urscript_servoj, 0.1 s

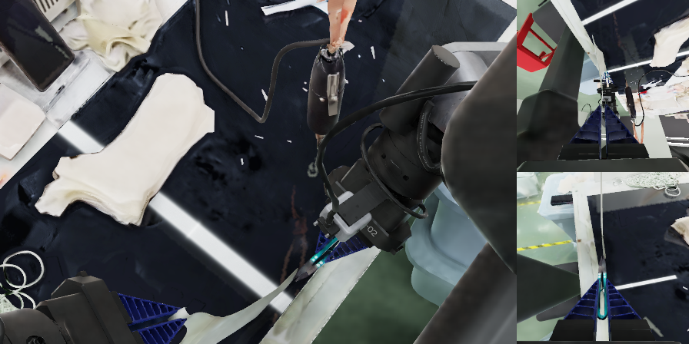R joints 1 -41 28 -130 -53 66 -130, 213 -55 34, 12 66 -74, 98 -18 0, 15. L joints -87 94 -83 -114 143 65 -5, 265 146 261, -21 -59 -78, 94 -34 0, 9. Camera 129 190 943, 23 -29 -93, -78 -62 0
servoj([0.0113, -0.7133, 0.4848, -2.2763, -0.9219, 1.1542, -2.2710]) # right
rq_move(217) # right
servoj([-1.5236, 1.6372, -1.4522, -1.9811, 2.4998, 1.1275, -0.0814]) # left
rq_move(234) # left

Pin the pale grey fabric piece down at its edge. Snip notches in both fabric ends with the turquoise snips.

servoj([0.0106, -0.7133, 0.4848, -2.2764, -0.9219, 1.1555, -2.2694]) # right
rq_move(239) # right
rq_move(255) # left
